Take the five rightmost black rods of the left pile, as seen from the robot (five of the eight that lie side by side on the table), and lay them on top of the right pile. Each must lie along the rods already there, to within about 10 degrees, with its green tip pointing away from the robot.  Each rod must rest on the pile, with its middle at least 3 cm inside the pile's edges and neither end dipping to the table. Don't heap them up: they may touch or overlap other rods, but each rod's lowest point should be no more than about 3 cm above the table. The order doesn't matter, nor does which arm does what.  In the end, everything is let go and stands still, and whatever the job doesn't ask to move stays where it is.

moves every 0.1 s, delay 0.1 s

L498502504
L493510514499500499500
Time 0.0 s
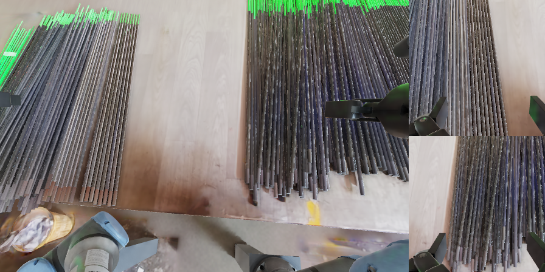C568 R568593299501587549600502496088 L390594309504587549600499494088

L487521529497499499500
L483537544495499498500
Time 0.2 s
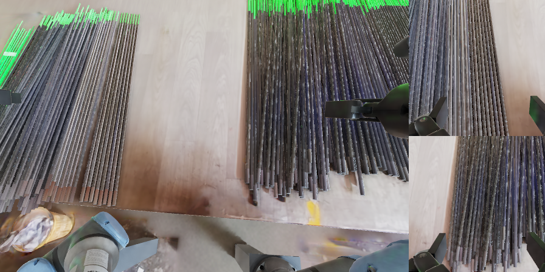C568 R568593299501587549600502496088 L389595312504587549600499494088

L483551556493499498500
L486566565492499498500
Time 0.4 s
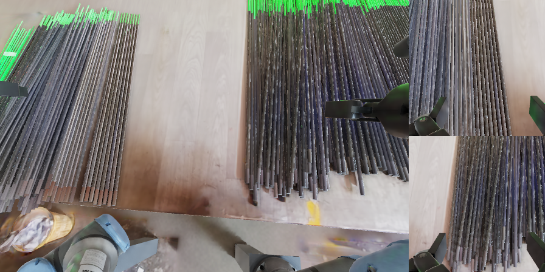C568 R568593299501587549600502496088 L386602321504589546600498495088

L494580570492498499500
L504593571492498500500
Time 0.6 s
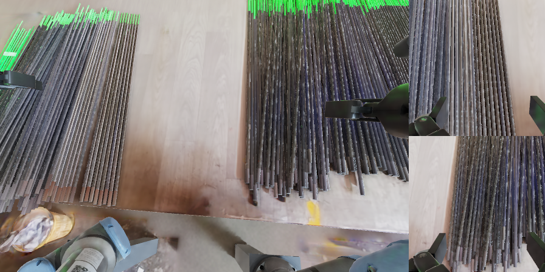C568 R568593299501587549600502496088 L383614333505591542600497496088

L515604566492498500500
L525610558492498501500
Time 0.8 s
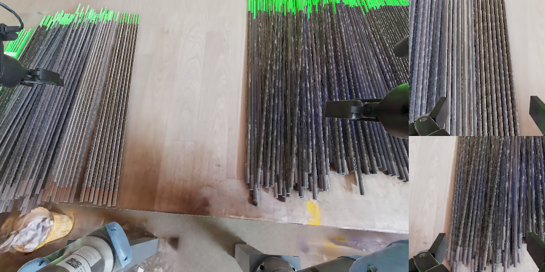C568 R568593299501587549600502496088 L384631346504593537600497498088

L533611547493498501500
L537607535494498502500
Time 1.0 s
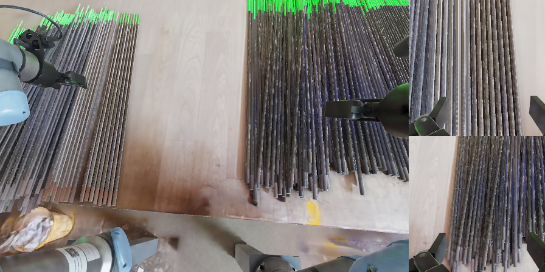C568 R568593299501587549600502496088 L389651356503594533600497499088

L537598524494498502500
L534584513495499502500
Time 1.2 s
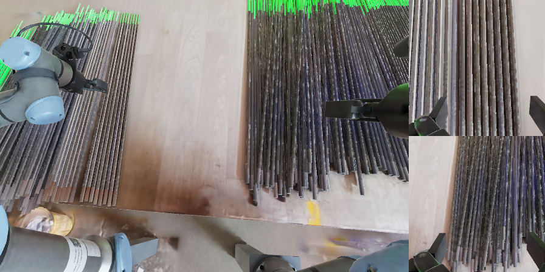C568 R568593299501587549600502496088 L397674363501596529600499501088

L528565506496499501500
L518540502
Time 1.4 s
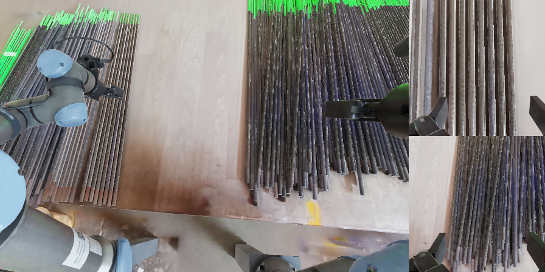C568 R568593299501587549600502496088 L402684365500596527600500501088

L508519500
L502505499
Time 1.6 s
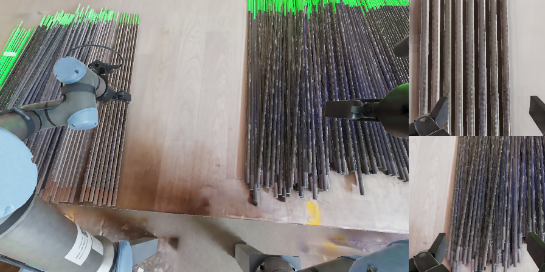C568 R568593299501587549600502496088 L405691365500597526600500502088

hold
hold
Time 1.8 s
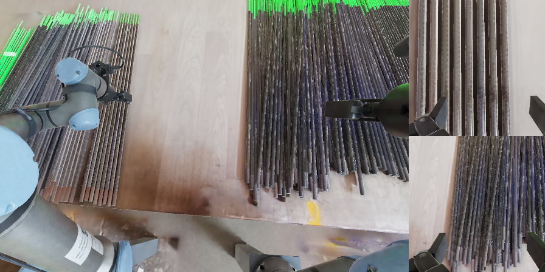C568 R568593299501587549600502496088 L405691365500597526600500502088

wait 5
L499504500500500501492
L498507500500500501492
L498508501500500500493
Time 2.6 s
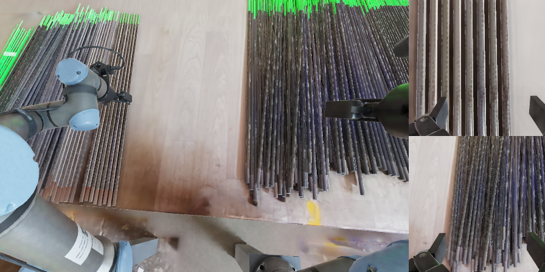C568 R568593299501587549600502496088 L405692365499597526600500502084

L498507500
L498506501
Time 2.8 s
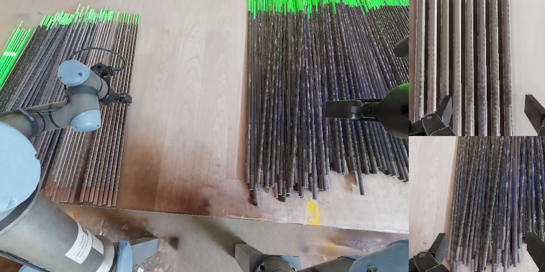C568 R568593299501587549600502496088 L405694365499597526600500502080

L498504500
L499504501
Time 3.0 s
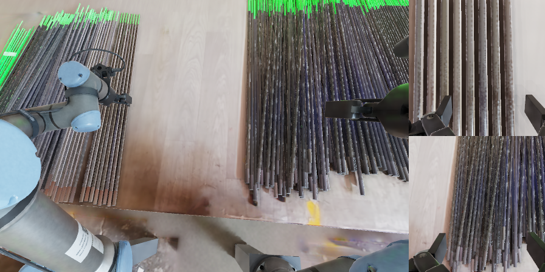C568 R568593299501587549600502496088 L404695365500597525600500502080

L499504500
L499504500
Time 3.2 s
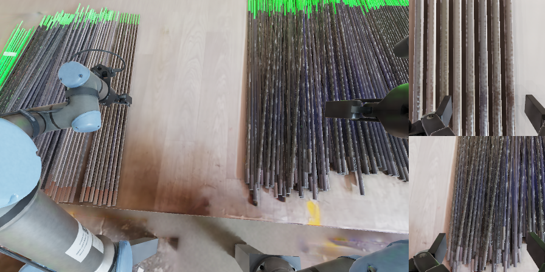C568 R568593299501587549600502496088 L404695365500597526600500502080

L499504500
L499503501
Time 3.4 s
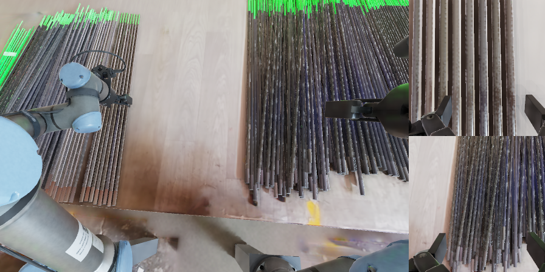C568 R568593299501587549600502496088 L404696365500597526600500502080

L499504501
L499503500
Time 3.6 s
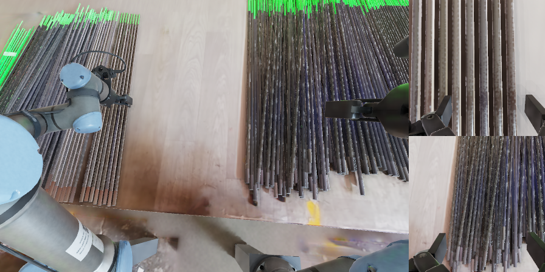C568 R568593299501587549600502496088 L404697365500597526600500502080

L499502500
L499502500
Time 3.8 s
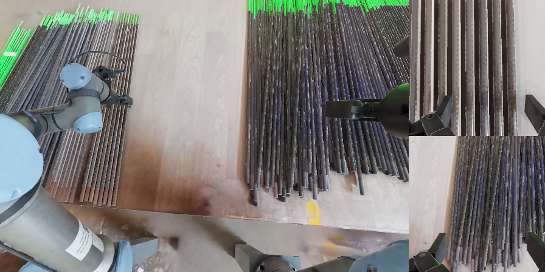C568 R568593299501587549600502496088 L404697365500597526600500502080

L499502500
L499502500
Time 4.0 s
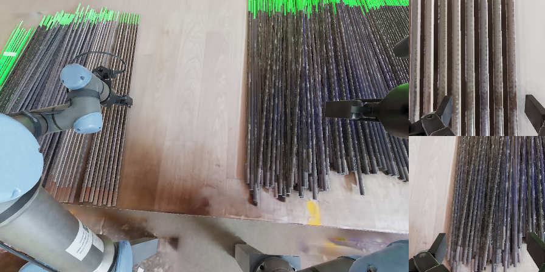C568 R568593299501587549600502496088 L404697365500597526600500502080

L499502500
L499503501
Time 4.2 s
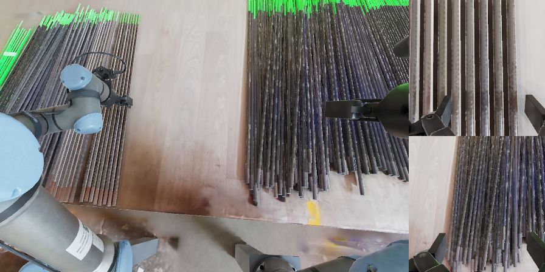C568 R568593299501587549600502496088 L404698365500597526600500502080

L500503501
L500501500
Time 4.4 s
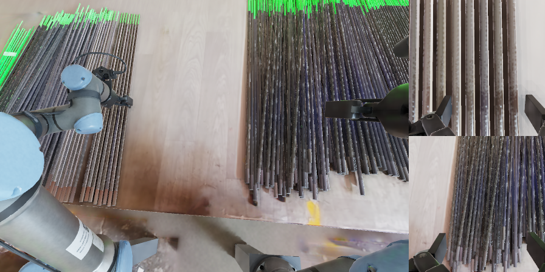C568 R568593299501587549600502496088 L404698365500597525600500502080

L499498500
L499497500500500500491
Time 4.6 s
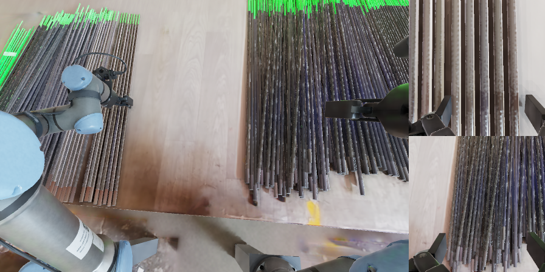C568 R568593299501587549600502496088 L404698365500597525600500502080

L499496501500500500491
L499497501501500500482
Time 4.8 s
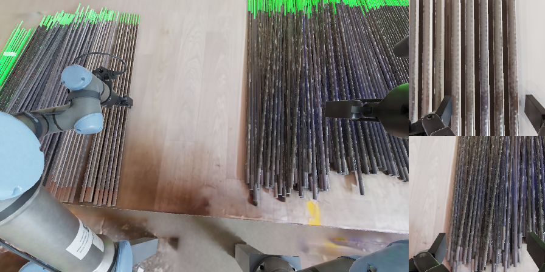C568 R568593299501587549600502496088 L404698365500597525600500502075

L499496502501500500491
L499496502501500500460
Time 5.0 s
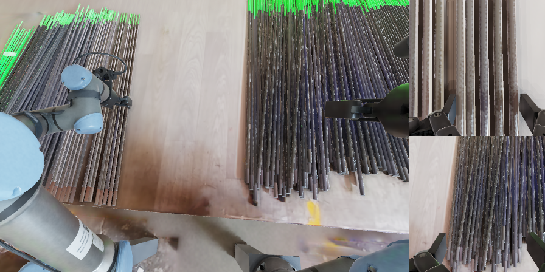C568 R568593299501587549600502496088 L404698365500597525600500502066

L499497501500500500460
L499497501500500500460
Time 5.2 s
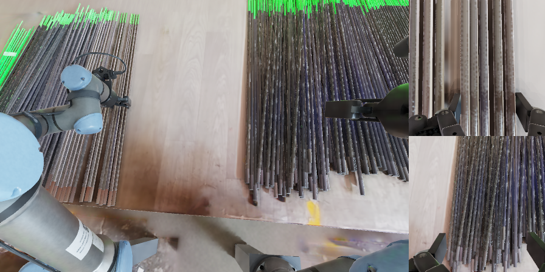C568 R568593299501587549600502496088 L404698365500597526600500502055

L499497501500500500460
L499497502501500500460
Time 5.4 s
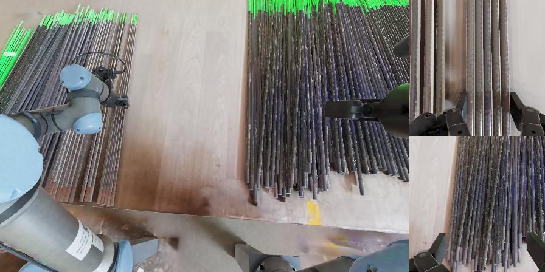C568 R568593299501587549600502496088 L404697364500597525600500502049

L499497502501500500460
L499497502
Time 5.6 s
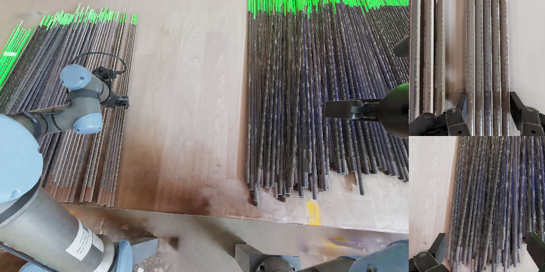C568 R568593299501587549600502496088 L404697365500597525600500502049

L499498501
L499498501
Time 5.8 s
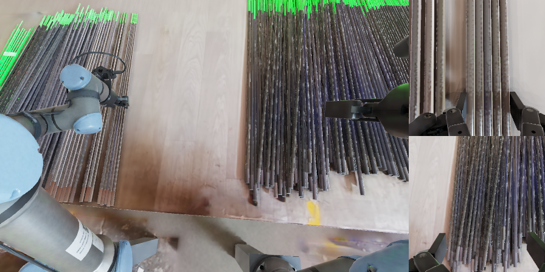C568 R568593299501587549600502496088 L404697365500597526600500502049

L499498501
L499498501
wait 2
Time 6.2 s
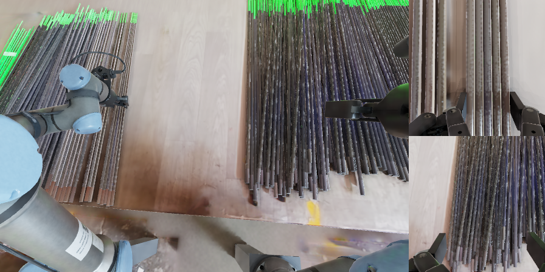C568 R568593299501587549600502496088 L404697365500597526600500502049

hold
L500494500
L500488500
L512468506
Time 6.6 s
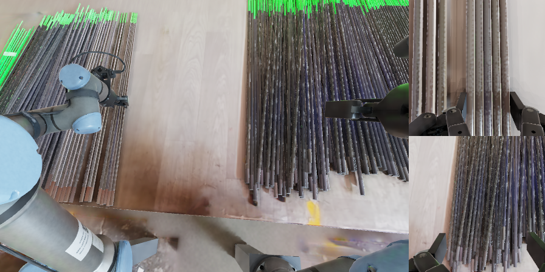C568 R568593299501587549600502496088 L404696365500597526600500502049

L522451513
L520460512
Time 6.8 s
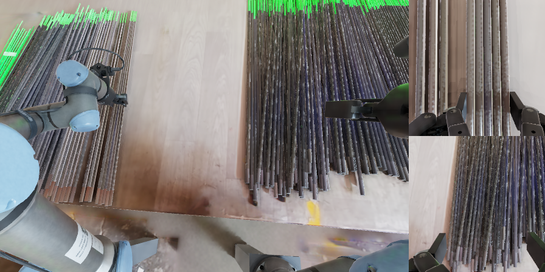C568 R568593299501587549600502496088 L406690365500597526600500502048

L508482506
hold
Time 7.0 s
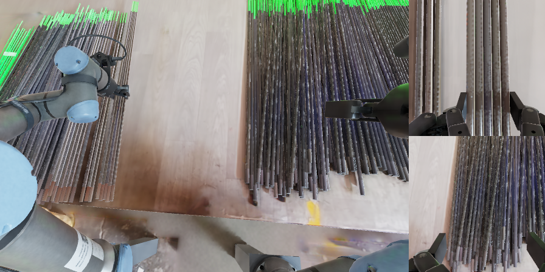C568 R568593299501587549600502496088 L409683367500597526600500502048

hold
L504500504
L514499512
L529498523499501500490
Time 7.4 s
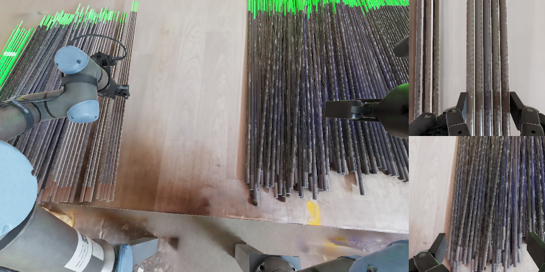C568 R568593299501587549600502496088 L410683368500597526600500502048

L547498533
L564498540499502500490
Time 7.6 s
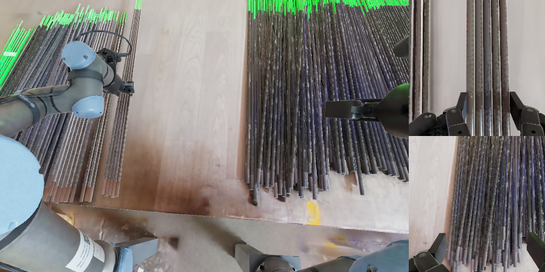C568 R568593299501587549600502496088 L416682372500597526600500501048

L582498543499502500490
L598499542499503500490
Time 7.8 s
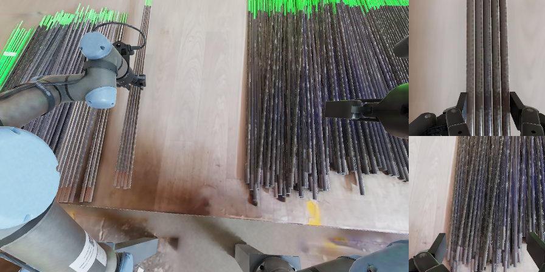C568 R568593299501587549600502496088 L428682380500597525600500500048

L614501538499503500490
L626503529499503500490
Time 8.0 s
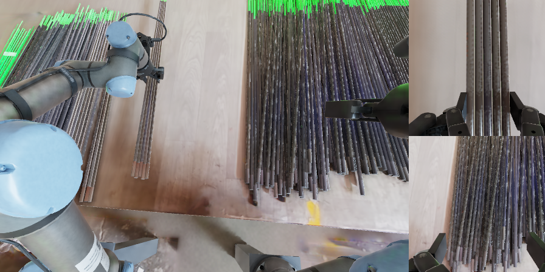C568 R568593299501587549600502496088 L446682387501597524600500498048

L636504518499503500490
L641506505499503500490
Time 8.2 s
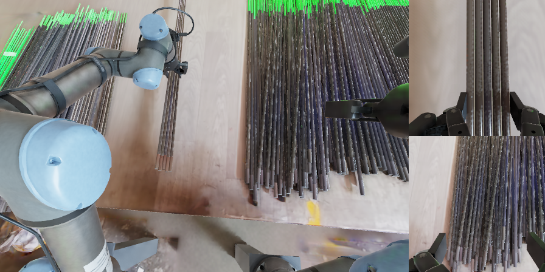C568 R568593299501587549600502496088 L476682393501597524600500496048

L642507492500503500490
L638509479500503501490
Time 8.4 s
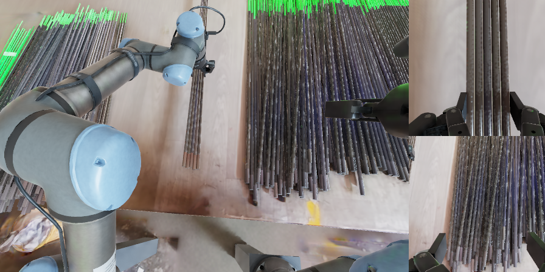C568 R568593299501587549600502496088 L495683393502597523600500494048

L630509468500503501490
L618510461500503500490
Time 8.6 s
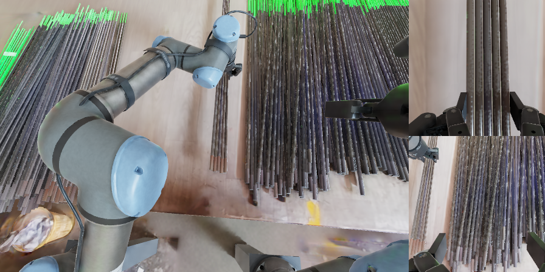C568 R568593299501587549600502496088 L520684388502597523600500493048

L601509458
L582509460501502500490
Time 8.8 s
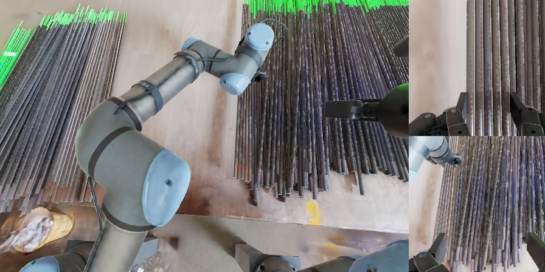C568 R568593299501587549600502496088 L545686379502597523600500490048

L561507467
L537505479
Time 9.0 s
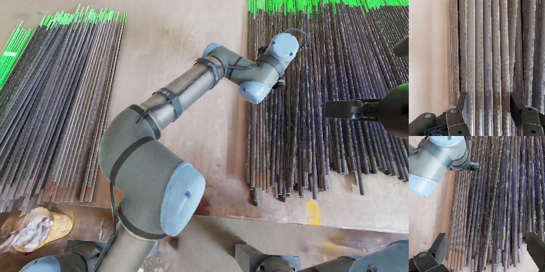C568 R568593299501587549600502496088 L555687374502597524599500490048

L516503491
L504501498
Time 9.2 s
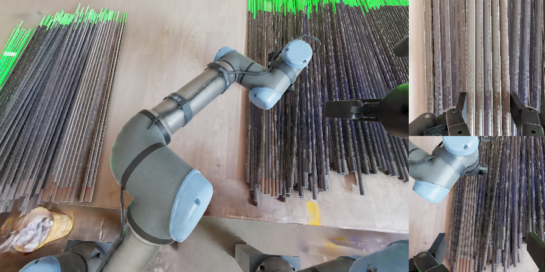C568 R568593299501587549600502496088 L561688370502597524599500489048

hold
hold
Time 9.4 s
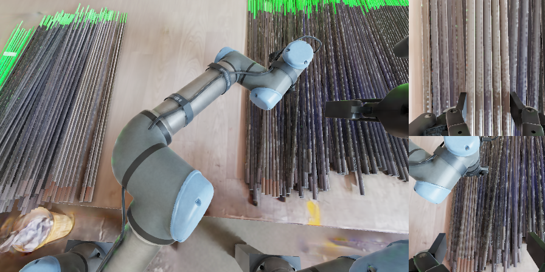C568 R568593299501587549600502496088 L561688370502597524599500489048

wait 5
L500502500
L500503500
L500503500
L500503500
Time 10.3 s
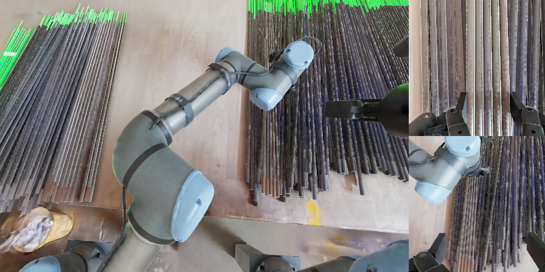C568 R568593299501587549600502496088 L562688370502597524599500489048

L500503499
L500504499
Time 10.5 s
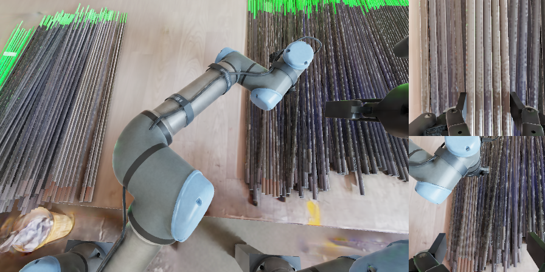C568 R568593299501587549600502496088 L562689370502597524599500489048

L500504499
L499505499
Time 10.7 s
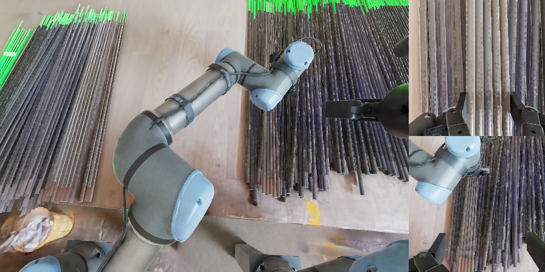C568 R568593299501587549600502496088 L562689370502597524599500489048

L499505499
L499506499
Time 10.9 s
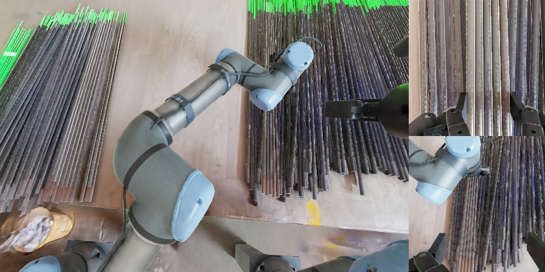C568 R568593299501587549600502496088 L562689370503597524599500489048

L499506499
L499505499
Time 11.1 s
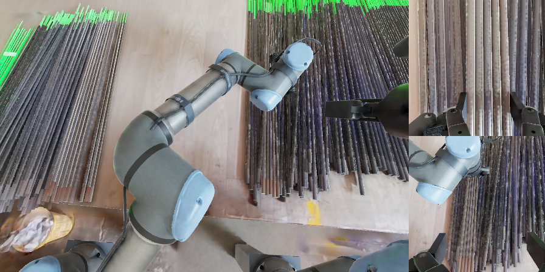C568 R568593299501587549600502496088 L562690370503597524599500489048

L499505499
L499505499
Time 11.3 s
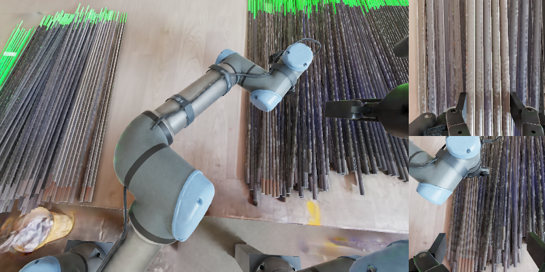C568 R568593299501587549600502496088 L562690370502597524599500489048

L499506499
L499505499
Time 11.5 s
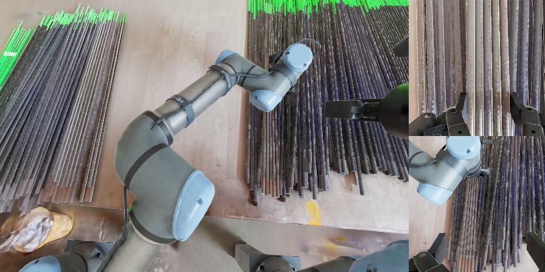C568 R568593299501587549600502496088 L562690370502597524599500489048

L499506499
L499505499
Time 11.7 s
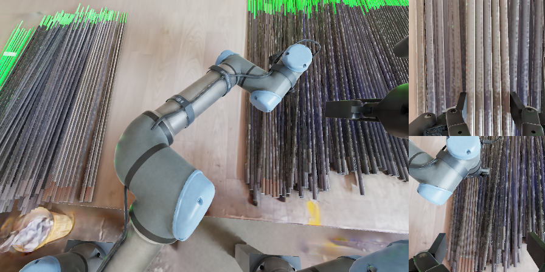C568 R568593299501587549600502496088 L562691370503597524599500489048

L499506499
L498505499
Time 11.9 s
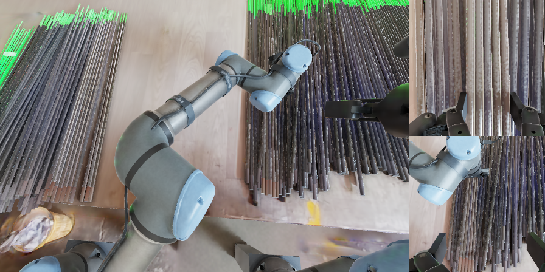C568 R568593299501587549600502496088 L562691370503597525599500489048

L498506498
L500500500
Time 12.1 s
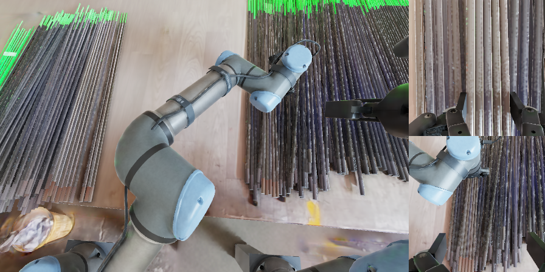C568 R568593299501587549600502496088 L562691371503597525599500489048

L500500500500500500490
L500499500
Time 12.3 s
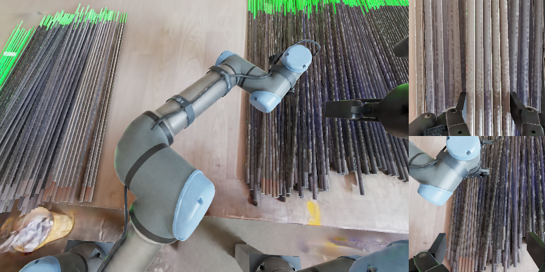C568 R568593299501587549600502496088 L562691371503597525599500489048

hold
hold
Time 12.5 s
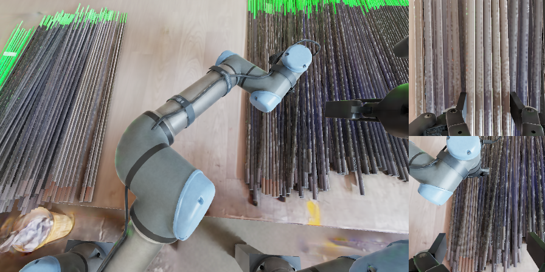C568 R568593299501587549600502496088 L562691371503597525599500489048

L499499499500500500516
L499499499500500500516
